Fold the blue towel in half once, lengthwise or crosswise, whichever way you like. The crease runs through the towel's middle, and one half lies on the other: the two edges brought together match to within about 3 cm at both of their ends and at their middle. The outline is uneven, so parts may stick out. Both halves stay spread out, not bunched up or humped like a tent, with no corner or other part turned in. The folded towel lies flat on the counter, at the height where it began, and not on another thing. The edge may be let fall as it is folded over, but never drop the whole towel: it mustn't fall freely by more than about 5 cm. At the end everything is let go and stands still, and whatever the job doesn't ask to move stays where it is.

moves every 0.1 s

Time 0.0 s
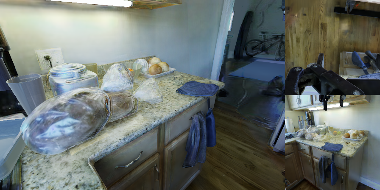C525 R652502421521597490425510435088e670440314

R489506508500499501460
R478513516501497502460
R468519524501496503460
R470517522501497503468
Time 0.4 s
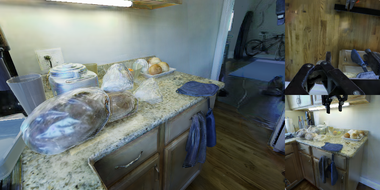C525 R649504424520598492426509433066e670440315

R469518524501497504478
R467517526501497505487
R464518529501497505500
R470513524501498504500
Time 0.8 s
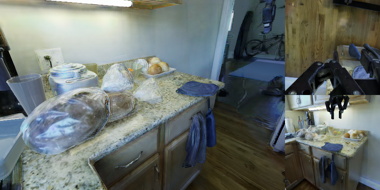C525 R639512430517598493429508430044e666440322

R469515526501497504500
R467516527501497505500
R464519529501496505500
R471515525501496504500
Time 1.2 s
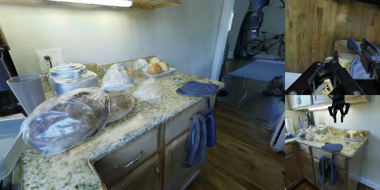C525 R631518436515599494430506429044e662441328

R470517526501496504500
R468519527501496505500
R465521529501495506500
R472517524500496505500
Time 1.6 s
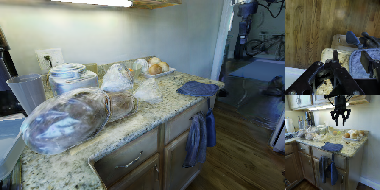C525 R623525442512599496432505427044e658442334

R471519525500495504500
R469520527501495505500
R465523529501495505500
R472519524501496505500
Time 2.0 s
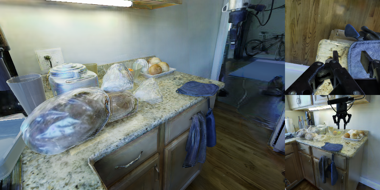C525 R616532448509600497435503424044e654444340

R471521525501496504500
R470522526501495505500
R468524527501495505500
R472520524501495505500
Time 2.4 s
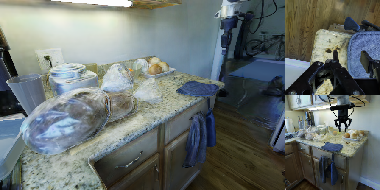C525 R608539453506600498437502422044e650446346

R475519522501496504500
R477516520501496504500
R479513519501497504500
R481510517501497504500
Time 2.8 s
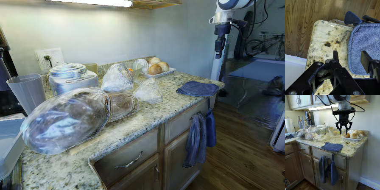C525 R603545457504600499439501421044e647449351

R483508515501497504500
R485507513501497503500
R486505512501498503500
R487505511500498503500
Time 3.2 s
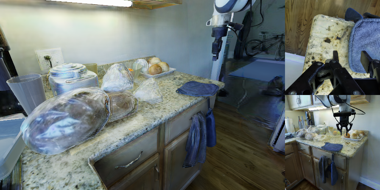C525 R601547459503600499440501420044e645450353

R487505511500498503500
R488505512500498503500
R489503511501498503500
R491501509501498503500
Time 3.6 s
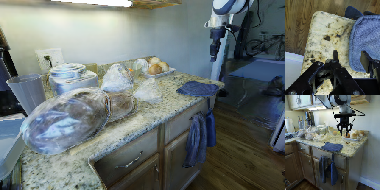C525 R599549461502600499441501419044e644451355

R492500507501498503500
R493498506500498503500
R493498506
R494498506
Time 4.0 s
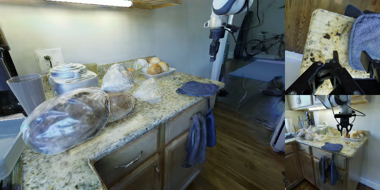C525 R598549461501600499442500419044e644452355

R496499505
R498500504
R500501503
hold
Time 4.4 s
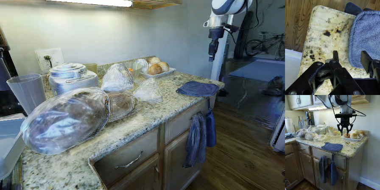C525 R597549462500600499442499418044e643452356

hold
hold
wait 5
R493512496500502500500
R485524493
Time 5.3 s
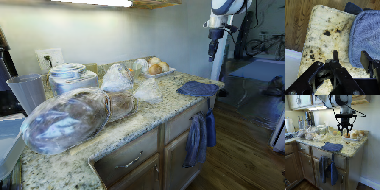C525 R597550463500600499442499418044e643452356

R481534491501503499500
R482543490501504499500
R484548490501505499500
R488546491501506499500
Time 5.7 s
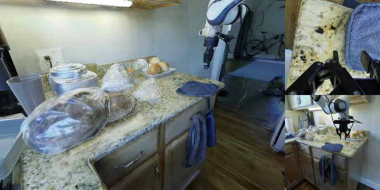C525 R591562461499600500442499419044e640455359

R492545492501506499500
R495542493501506499500
R497537494500505499500
R498531494500505499500
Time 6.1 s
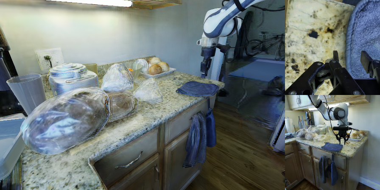C525 R589574460500600499439499420044e637458363

R499521495501504499500
R499517495501503499500
R499514494501503499500
R499513494
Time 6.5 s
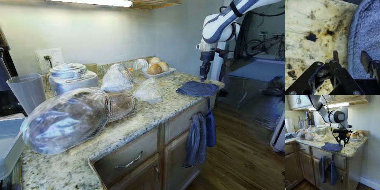C525 R589579460500600500439500421044e636460364

R499513494
R499513494
R499513494
R499512494
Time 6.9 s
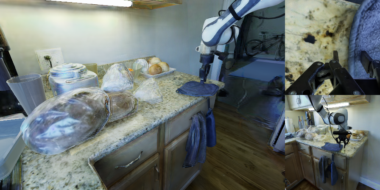C525 R589583460500600500439500421044e635461365

R499510494
R500508494
R500507494
R500507494
R500507494
R500507494
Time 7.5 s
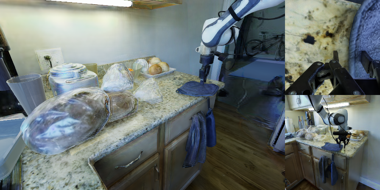C525 R589583460500600500438500421044e635462366

R500506494
R500506494
R500506494
R500506494500502500460
R500506494500502500460
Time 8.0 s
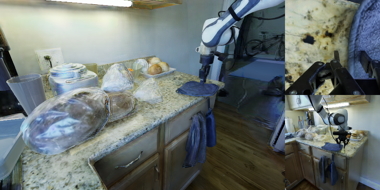C525 R589583460500600500438499422036e635462366

R500507495501502499460
R503508496501501499468
R506508497501501498478
R506509495500501498487
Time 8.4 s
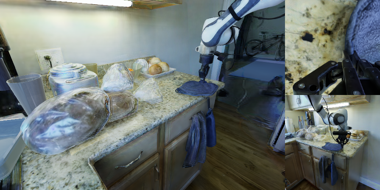C525 R588583461499600501438500422010e635461365

R505509494500501498490
R504508494499501498490
R504508494499501498490
R504508494
R504508494
R504508494
R504508494
R504508494
R504508494
R504508494
R504508494
R504508494
R504508494
R504508494
R504508494
R501486495
R497464496
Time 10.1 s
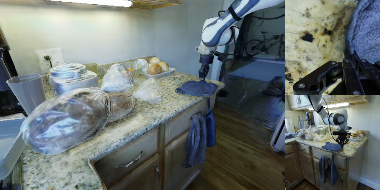C525 R588582461499600501438500422009e635461365

R493449490
R490436485
R487433478
R486436472
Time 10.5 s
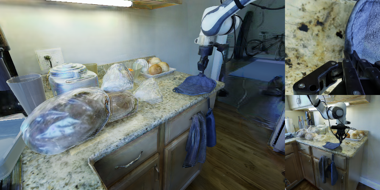C525 R584571458498600500437498422009e636458361

R484445467502500496490
R483452463503500494490
R482463459506501491490
R483470456509501489491
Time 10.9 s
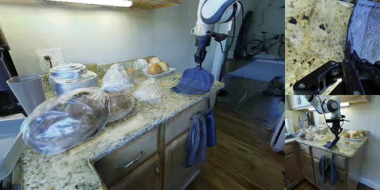C525 R574557449501600504438504422009e638453353

R490478463508501490490
R490484463510501489491
R490488464513501488491
R494490470512502489491
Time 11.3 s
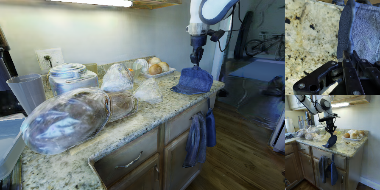C525 R567555439511599513439517423009e636450347

R490495468514501488491
R489498468516501487491
R493499473514501489491
R492505472514502489491
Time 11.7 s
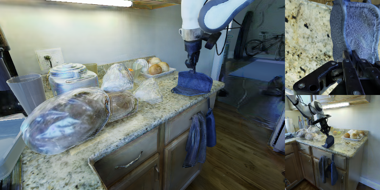C525 R561556431519595525441532425009e634450343

R492510474515502488491
R496509481513502488491
R494516482512502489491
R495521484511502490491
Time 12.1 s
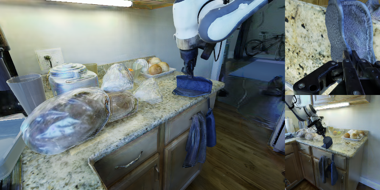C525 R555560422528589537445546430009e630451341

R496525487510503490491
R500522493507503492491
R503521499506503493491
R502513504506502495491
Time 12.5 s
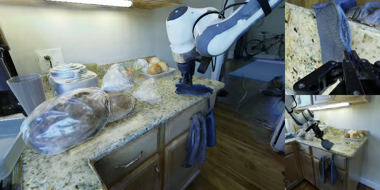C525 R554568417533585540447552433009e625454341

R500505505506501497491
R497501505505501497491
R497500505505501498491
R496501505505501498491
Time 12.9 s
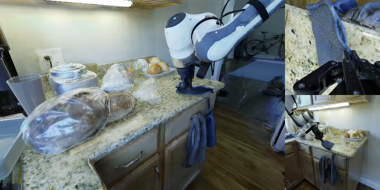C525 R554572416535584542448554434009e623455342

R496502504505501498491
R496504503504500498491
R496505503504500498491
R497505503503500498491
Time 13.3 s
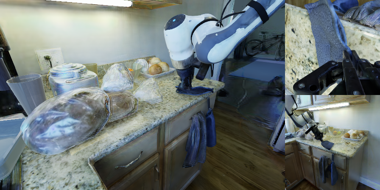C525 R553573416535583543448556435009e622456342

R497504503503501498491
R498504503502501498491
R498504503502501498491
R498503503502501498491
R498503503502501498491
R498503503502501498491
R498503503502501498491
R498503503502501498531
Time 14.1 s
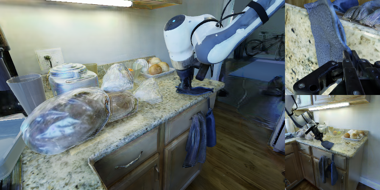C525 R553573416535583543448556435009e622456342

R498503503502501498531
R498503503502501498530
R498500505503501499521
R498495506503501499512
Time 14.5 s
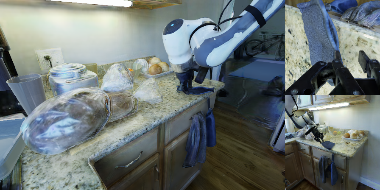C525 R553576416536583543448556435038e620457342

R499493506
R501492505
R502494503
R502497501
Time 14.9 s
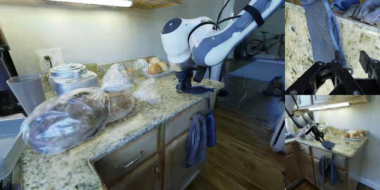C525 R552574417537582545448558437040e620457343

R502499499
R502500499
hold
hold
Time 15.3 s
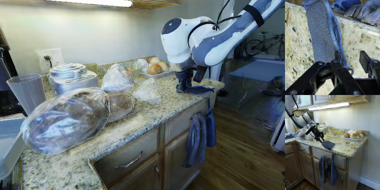C525 R552574417537581545448558437040e620457342

R498490494494500505500
R495481489489499509500
R494470485483499513500
R494463484480498516500
R499459485479498518500
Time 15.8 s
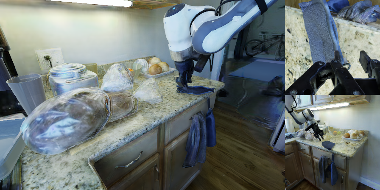C525 R550567415530589534442545432040e625454341

R503459485479497518500
R508462486479497518500
R511463487479497519500
R513465489480497519500
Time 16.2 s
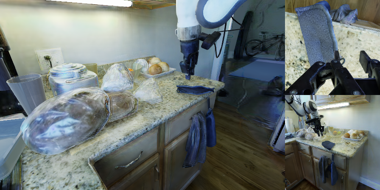C525 R552555412515598514436521426040e634449340

R515465490481497519500
R512475492486497514500
R509485492492497509500
R505494491495497505500
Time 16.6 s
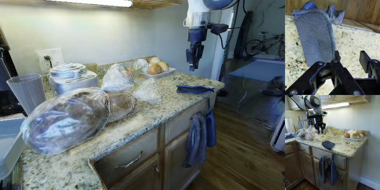C525 R555548413504600503435505424040e641446338

R502498490497497504500
R501499491497498503500
R501498492498498504500
R501497494498498503500
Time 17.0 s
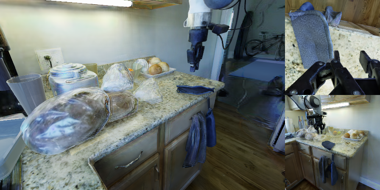C525 R555548410502600500436502423040e641446337

R502497497
R501498500
hold
R499501502
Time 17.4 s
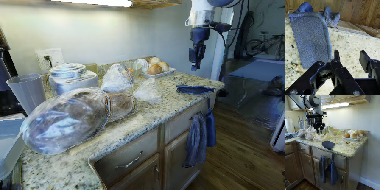C525 R556547410501600499437500422040e643445337

R498501502
R498501502
R498501501
R498501501
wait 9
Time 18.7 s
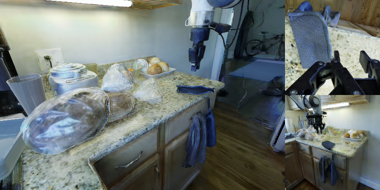C525 R555548410501600500437500422040e643445337

hold
hold
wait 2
R507504513
R515510524
